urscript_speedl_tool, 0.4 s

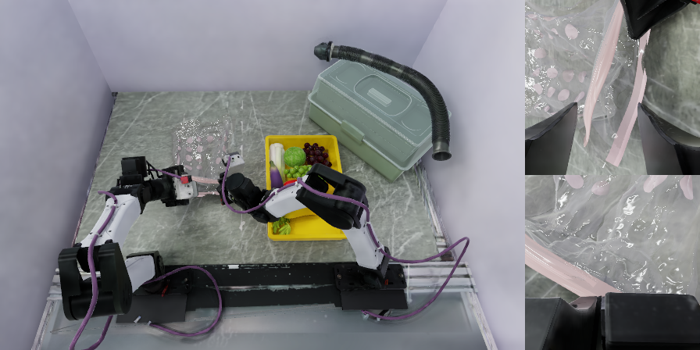R -128 919 494, -60 42 68, 80 30 52, 0. L -219 849 469, 68 56 48, 17 52 -84, 59. Camera 942, 1 86 51, 100 -1 0

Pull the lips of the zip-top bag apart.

speedl(in_tool([-0.001, 0.000, 0.000, 0.00, 0.00, 0.00]), a=5) # right
rq_move(255) # right
speedl(in_tool([-0.033, -0.001, 0.037, 0.00, 0.00, -0.01]), a=5) # left
rq_move(81) # left
